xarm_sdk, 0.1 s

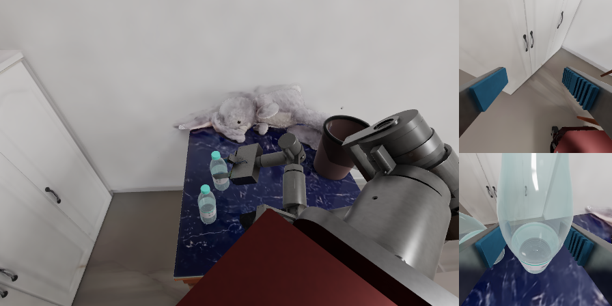R 431 -422 182, 76 40 -51, 51 -86 10, 62. L 461 368 66, 75 -1 -66, 0 -100 1, 74. Base. Head -46 46. Camera 32 -55 823, 48 -51 -72, -72 -69 1
right.set_servo_cartesian([431.2, -422.2, 181.6, 169.1, -58.8, 40.1])
right.set_gripper_position(717)
left.set_servo_cartesian([460.9, 368.3, 66.0, 179.3, -48.3, 0.4])
left.set_gripper_position(850)
base.move(0.0, 0.0, 0.0)
head.move(-45.9, 45.7)

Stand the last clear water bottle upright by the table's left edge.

right.set_servo_cartesian([474.5, -418.5, 175.9, 178.7, -62.6, 26.5])
right.set_gripper_position(648)
base.move(-0.1, 0.0, 0.0)
head.move(-45.8, 45.7)
